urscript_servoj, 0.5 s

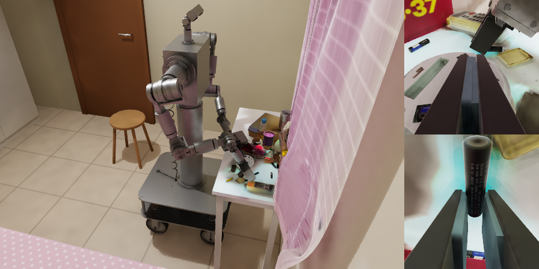R joints 107 -93 61 80 6 -69 0, 428 -257 18, 41 24 -88, -50 87 0, 9. L joints -90 -110 149 -44 137 17 -130, 354 -139 68, 58 -75 -30, -79 -61 -1, 0. Torso joints 33. Base. Camera 463 -1509 1138, -20 80 -56, 97 24 0
servoj([1.8753, -1.6249, 1.0593, 1.4020, 0.1070, -1.1990, -0.0019]) # right
rq_move(228) # right
servoj([-1.5735, -1.9278, 2.6067, -0.7603, 2.3904, 0.2900, -2.2753]) # left
rq_move(255) # left
set_torso([0.033])
set_base([0.000, 0.000, 0.0000])

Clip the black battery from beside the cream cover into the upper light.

servoj([1.9291, -1.6442, 1.0545, 1.3660, 0.1160, -1.2176, 0.0064]) # right
rq_move(255) # right
servoj([-1.5511, -1.9386, 2.5610, -0.7891, 2.3596, 0.2362, -2.2012]) # left
set_base([0.000, 0.000, -0.0002])
